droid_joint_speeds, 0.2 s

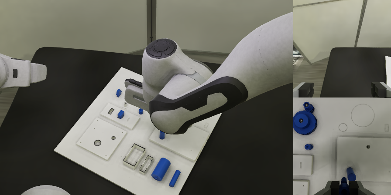R joints -4 32 39 -122 -35 143 127, 462 81 103, 2 -1 -100, -38 -93 0, 12. L joints 95 35 -58 -126 119 185 -24, 517 481 210, 71 0 -71, -1 -100 0, 75. Camera -125 64 955, 61 5 -79, 9 -100 0

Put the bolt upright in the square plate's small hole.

[0.25, 0.12, -0.02, 0.19, -0.04, -0.06, 0.19, 1.00, 0.00, 0.00, 0.00, 0.00, 0.00, 0.00, 0.00, 0.00]
